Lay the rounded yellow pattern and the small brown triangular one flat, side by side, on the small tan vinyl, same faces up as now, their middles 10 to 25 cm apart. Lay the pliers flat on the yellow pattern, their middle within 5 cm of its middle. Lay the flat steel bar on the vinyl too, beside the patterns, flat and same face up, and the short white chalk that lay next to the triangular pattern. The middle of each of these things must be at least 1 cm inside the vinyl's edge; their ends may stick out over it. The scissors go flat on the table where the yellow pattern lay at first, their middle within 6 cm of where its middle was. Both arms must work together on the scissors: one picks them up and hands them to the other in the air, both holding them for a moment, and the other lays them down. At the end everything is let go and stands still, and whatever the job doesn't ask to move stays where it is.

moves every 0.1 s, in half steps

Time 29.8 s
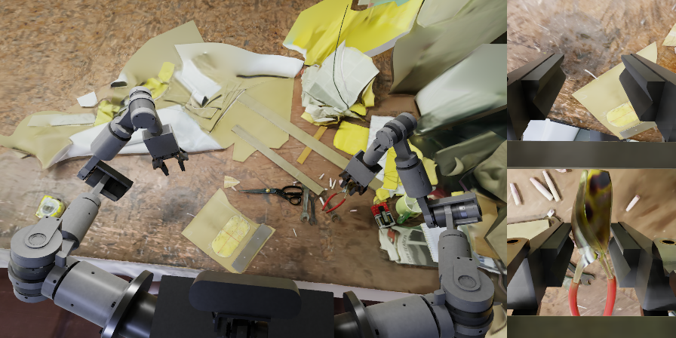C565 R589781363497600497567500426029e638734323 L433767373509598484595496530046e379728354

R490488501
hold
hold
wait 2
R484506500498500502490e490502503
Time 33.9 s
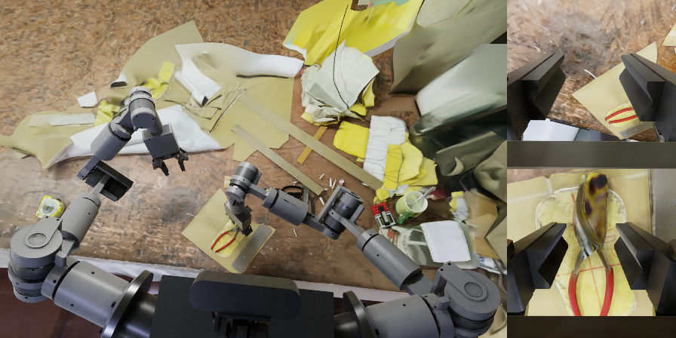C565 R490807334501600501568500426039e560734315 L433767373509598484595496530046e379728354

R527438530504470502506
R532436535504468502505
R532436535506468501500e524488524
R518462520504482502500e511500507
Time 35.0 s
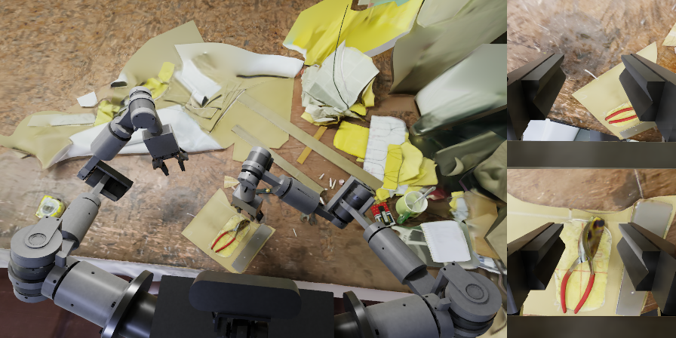C565 R497792341498600504585504448044e566731323 L433767373509598484595496530046e379728354

R505504510500486502500e513502505
R507506511500482502500e513500507
R507508513500478502500e517500508
R510510517500476502500e519500510
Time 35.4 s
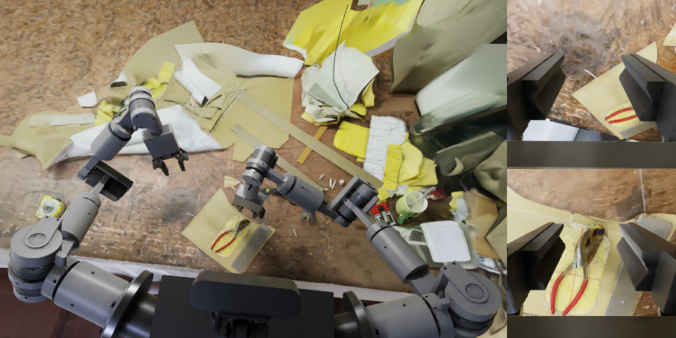C565 R498794344496600504592505461044e569732324 L433767373509598484595496530046e379728354

R512510519500472502500e521502510
R512510519500468502500e525502510
R514510521500468504500e527502511
R516510523500466504500e533504513
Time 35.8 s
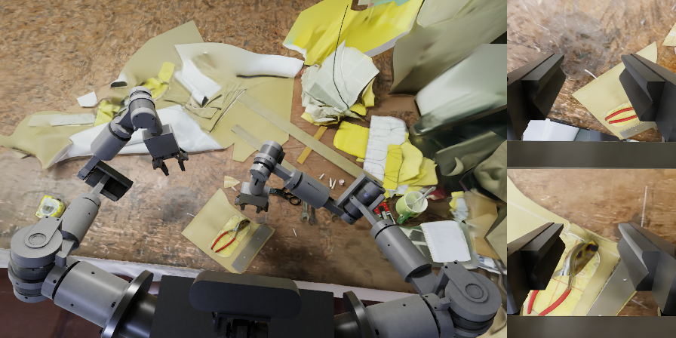C565 R500795347494600503598507482044e574732326 L433767373509598484595496530046e379728354

R518512524502462504500e533502513
R518512524503460506500e537502512
R521514526503458506500e539502512
R521512526505458506500e537502510
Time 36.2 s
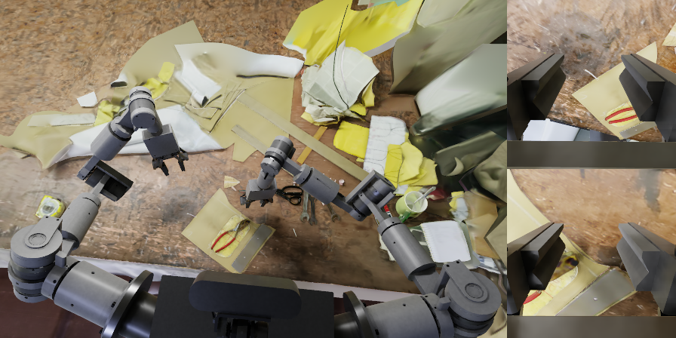C565 R504798353489599502599511513044e581732329 L433767373509598484595496530046e379728354

R522512524505458506500e539502510
R522512524507458505500e539500510
R523512526507456505500e539500510
R524512524507456505500e539498508
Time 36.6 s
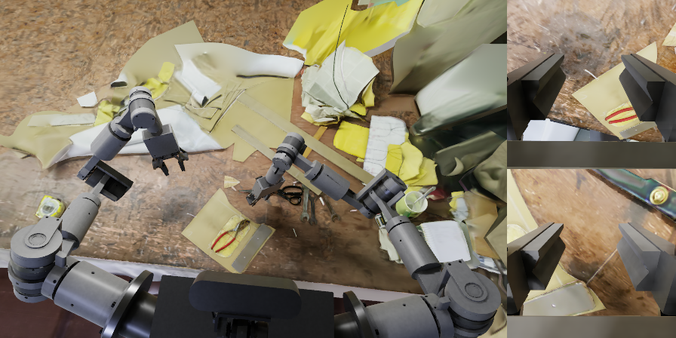C565 R509801358484599502586513550044e591733331 L433767373509598484595496530046e379728354

R526510524507458505500e541498508
R528510523507460505500e541498508
R526508524509460505500e539498506
R526508522509460505500e539498504
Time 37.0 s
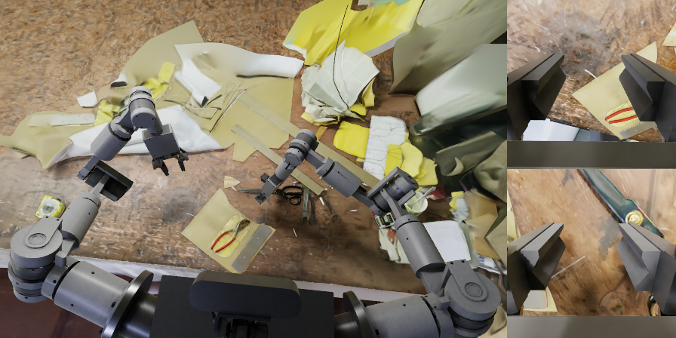C565 R514803363479598501565513575044e599732332 L433767373509598484595496530046e379728354

R526508522509462505500e539498504
R524506520509464505500e536498502
R524506518509464505500e534498503
R524506518509466505500e534498501
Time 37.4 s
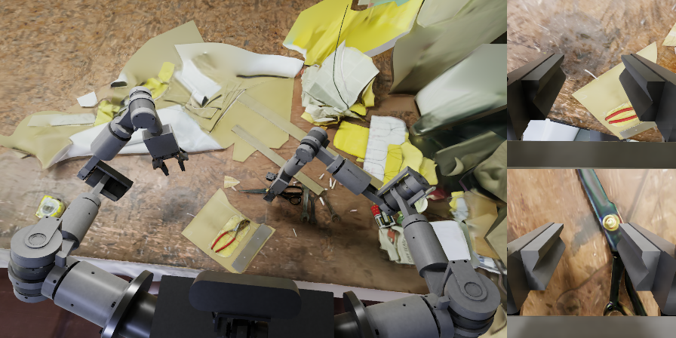C565 R519804367475597501540509591044e607732333 L433767373509598484595496530046e379728354

R524506516511470505500e534498501
R521504514508472503500e530498501
R519502512508474503500e524496502
R517502512508478503500e524498500
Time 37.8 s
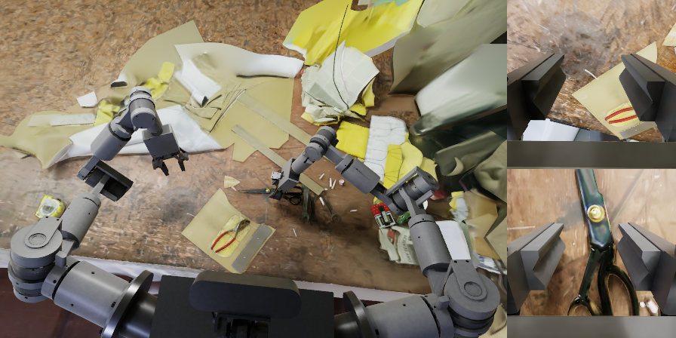C565 R523805370472596502520504598044e613731333 L433767373509598484595496530046e379728354

R517502510506480503500e520498500
R513502509504484502500e516498500
R511502507504488502500e512498501
R509502505504490502500e512498499
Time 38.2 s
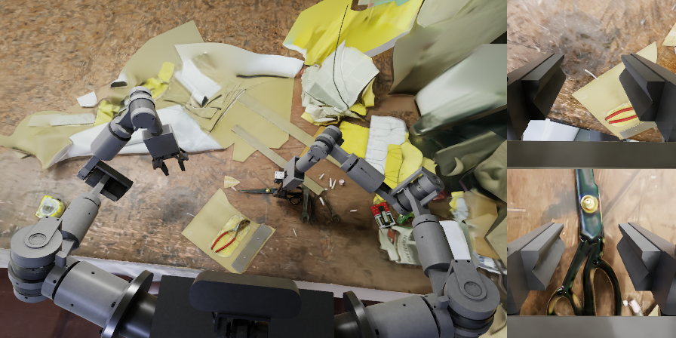C565 R526805372470595502509501600044e616731333 L433767373509598484595496530046e379728354

R506502501e506500499
Re502500500
hold
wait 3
R498508500
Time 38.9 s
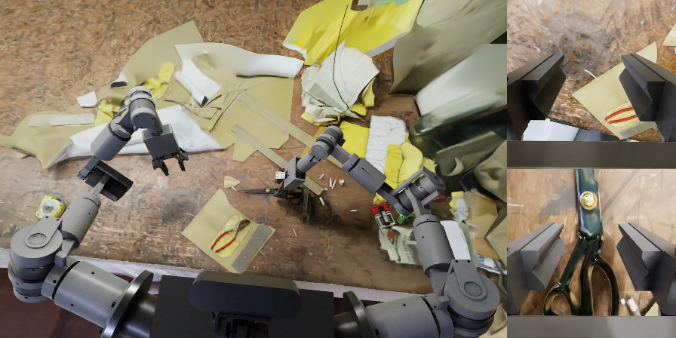C565 R526805372470595502508500600044e617731333 L433767373509598484595496530046e379728354

R496518498
R498522498
R498522498500502500500e486528479
R498522498e484532475
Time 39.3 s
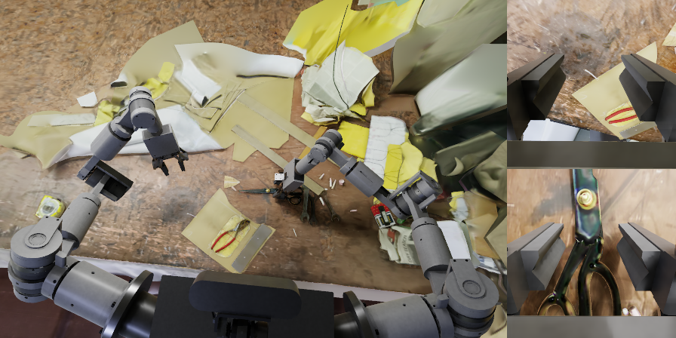C565 R525810372469595503508499600044e615734330 L433767373509598484595496530046e379728354

R498520498
R502514498
R500508500
R500504500500500500490e491510491
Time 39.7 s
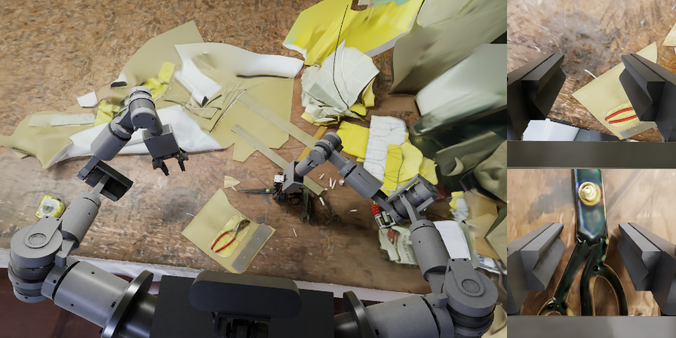C565 R525812372470595502508500600044e614737329 L433767373509598484595496530046e379728354

R500500500500500500490e493510491
R500500500500500500480
R500500500500500500480
R500500500500500500481
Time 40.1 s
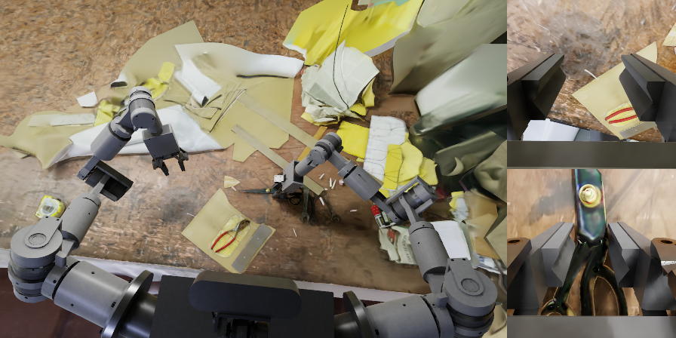C565 R525812372469595502508500600028e614738328 L433767373509598484595496530046e379728354

R502502500500500500482
R500500500500500500490
R500500500500500500490
R500502500500500500490
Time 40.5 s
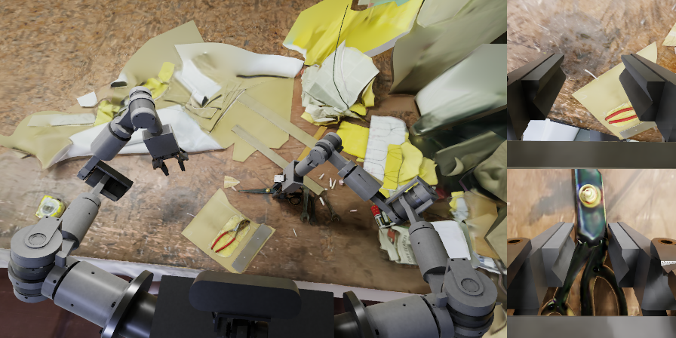C565 R525812372469595503508500600028e614738328 L433767373509598484595496530046e379728354

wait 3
R502484500
R500468500
R489468491500516500490
R475468486500530500490
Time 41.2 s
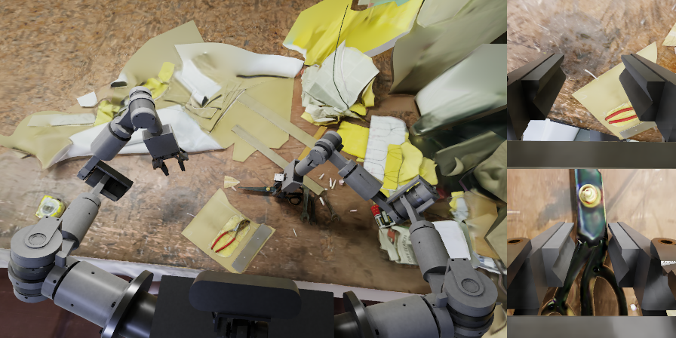C565 R524807371470595505517500598028e613738328 L433767373509598484595496530046e379728354

R474472482500532500490e468522483
R472472481500532500490e464526477
R472472481500532500490
R472472483502532500490
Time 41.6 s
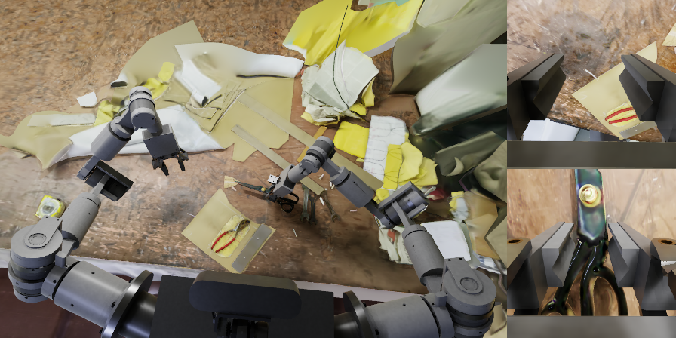C565 R519802367473596511539500592028e607741325 L433767373509598484595496530046e379728354

R472472483502534500490
R472472483500532500490
R472472483500532500490e444512481
R472470483500534500490e440512478
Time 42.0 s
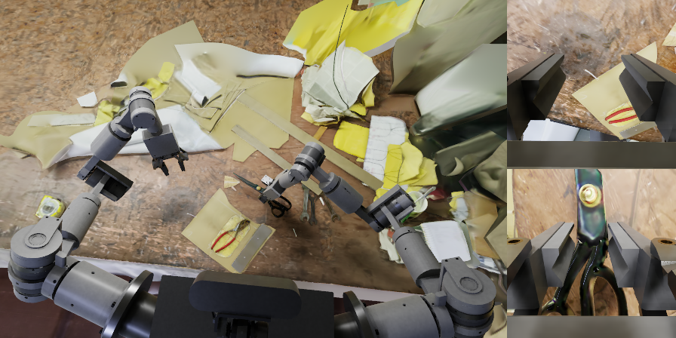C565 R514796364477595519561499579028e598743323 L433767373509598484595496530046e379728354

R483484488500518500490
R494494497
R500500500
hold
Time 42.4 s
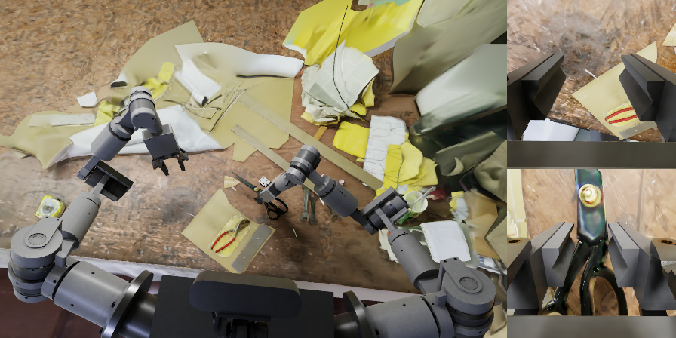C565 R511794361478595520568500574028e593744321 L433767373509598484595496530046e379728354

hold
L520506502500496498500e514502501
L575520507496480496500e550508499
L641536508491462495500e596512495
L687546504491452495500e629514485
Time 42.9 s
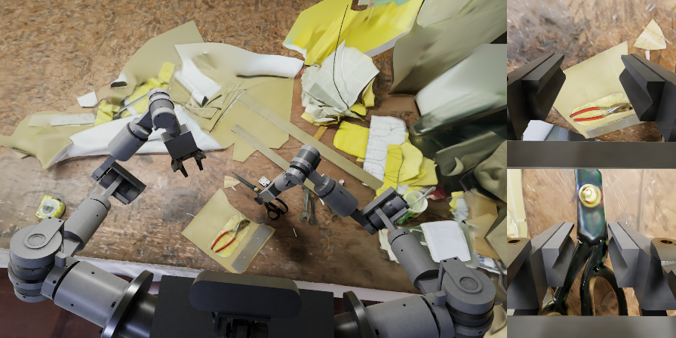C565 R511794361478595520568500574028e593744321 L454773375515597482587496550046e393729353

L708554492492450499500e646510474
L709556478492450501500e649502463
L684550470496456502500e632498457
L638540469498468504500e604494458
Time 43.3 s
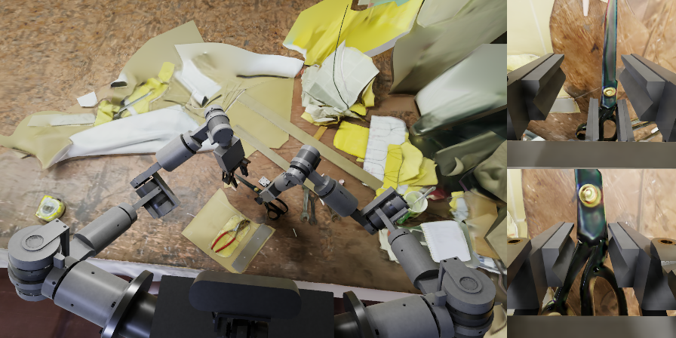C565 R511794361478595520568500574028e593744321 L494784371520597484563500577046e420730346

L586522476500484502500e566494472
L535506489e525498488
L506502499
hold
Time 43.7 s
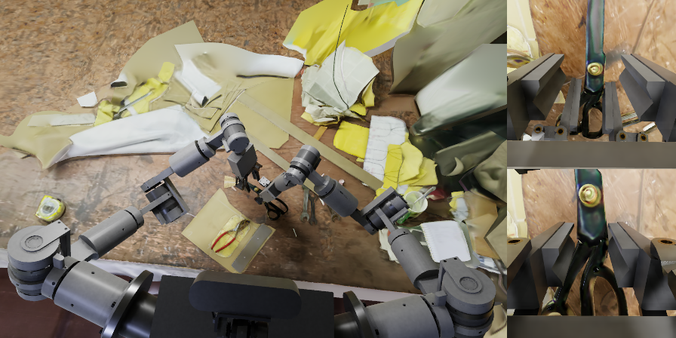C565 R511794361478595520568500574028e593744321 L502786368520597485560500580046e428730343

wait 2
R500492500
R498486500
R498486500
R500488500 Le485490515
